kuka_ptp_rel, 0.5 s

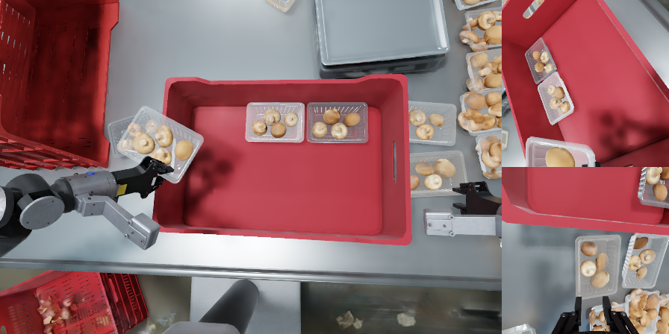R joints 18 106 -33 -84 17 -20 62, 363 -555 209, 28 8 -96, 96 6 29, 26. L joints -73 56 63 -119 -5 27 -70, 404 65 276, 30 -46 -83, -76 41 -50, 7. Camera 304 -201 937, 17 12 -98, 2 -99 -12

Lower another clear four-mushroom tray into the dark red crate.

R: PTP_REL {A1 -1.48, A2 -7.75, A3 -16.44, A4 11.17, A5 -12.59, A6 -8.62, A7 -31.70}
R: GRIP(26.4)
L: PTP_REL {A1 -0.27, A2 -22.12, A3 11.95, A4 18.25, A5 6.37, A6 12.79, A7 12.18}
L: GRIP(4.7)
